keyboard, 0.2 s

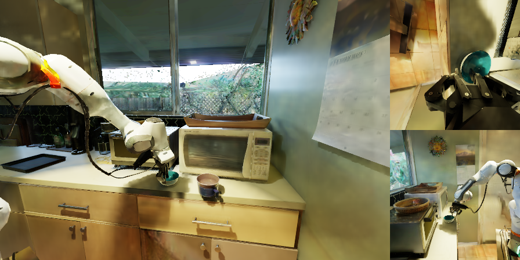R -159 403 723, 4 96 29, 14 -29 95, 38. Camera 689, 0 19 98, 100 0 0

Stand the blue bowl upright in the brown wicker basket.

> d1 f12 w3 x3
